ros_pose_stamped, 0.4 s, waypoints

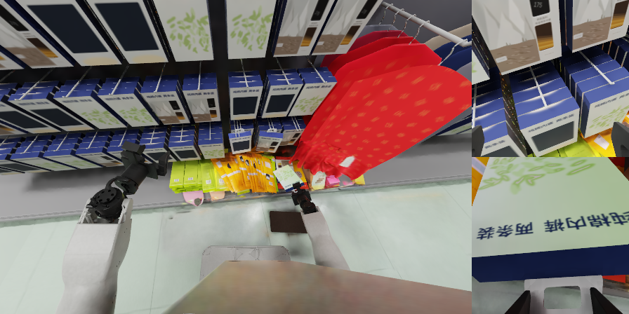R 489 -338 153, 73 -6 -68, 23 -92 33, 39. L 463 344 656, 95 -17 -25, -21 -96 -17, 89. Base. Camera 158 57 1099, 53 0 -85, 0 -100 0
right_pose: {position: {x: 0.4886, y: -0.3376, z: 0.1530}, orientation: {x: 0.899, y: 0.173, z: 0.388, w: 0.108}}
right_gripper: {position: 0.0387}
left_pose: {position: {x: 0.4629, y: 0.3445, z: 0.6561}, orientation: {x: -0.779, y: 0.136, z: -0.612, w: 0.000}}
left_gripper: {position: 0.0889}
base: {forward: 0.0000, left: 0.0000, turn_left: 0.000}

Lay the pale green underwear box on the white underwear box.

right_pose: {position: {x: 0.5178, y: -0.3410, z: 0.1278}, orientation: {x: 0.910, y: 0.092, z: 0.396, w: 0.080}}
right_gripper: {position: 0.0088}
base: {forward: -0.0001, left: 0.0000, turn_left: 0.000}
